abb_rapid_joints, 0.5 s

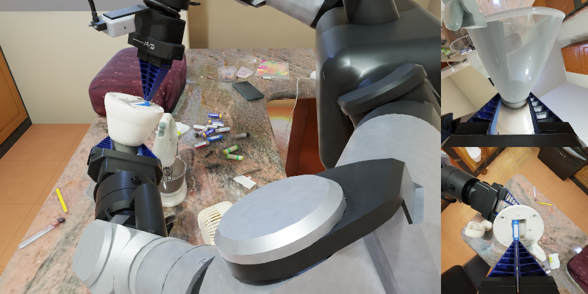R joints -119 -34 59 -77 -101 91 -71, 392 86 317, 22 32 -92, 85 -53 2, 4. L joints -63 92 -83 -107 41 -40 -103, 431 132 236, 48 -87 -11, 82 40 41, 54. Camera 146 585 588, 17 -79 -59, -98 -21 0
T_ROB_R: MoveAbsJ [-119.2,-34.3,58.7,-77.1,-100.8,90.8,-71.3], vmax, fine, tool0;
T_ROB_R: g_MoveTo 4.2;
T_ROB_L: MoveAbsJ [-63.0,91.5,-83.0,-107.4,40.6,-40.4,-102.7], vmax, fine, tool0;
T_ROB_L: g_MoveTo 53.7;

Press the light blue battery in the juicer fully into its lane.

T_ROB_R: MoveAbsJ [-118.3,-33.3,59.5,-76.9,-99.9,89.7,-71.3], vmax, fine, tool0;
T_ROB_R: g_MoveTo 2.7;
T_ROB_L: MoveAbsJ [-63.0,91.5,-83.0,-107.4,40.6,-40.5,-102.7], vmax, fine, tool0;
T_ROB_L: g_MoveTo 12.8;
